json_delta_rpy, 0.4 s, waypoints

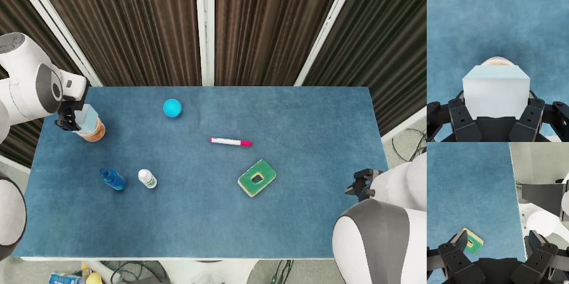R 331 -257 299, -1 2 -100, -100 4 1, 85. L 549 483 108, -1 1 -100, -100 -8 1, 65. Camera 216 -4 877, 37 7 -93, 15 -99 -2

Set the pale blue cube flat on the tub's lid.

{"left": {"position": {"x": -1.2, "y": -1.5, "z": 3.0}, "rotation": {"roll": 0.1, "pitch": -0.3, "yaw": -0.3}, "grip": 0.30}}
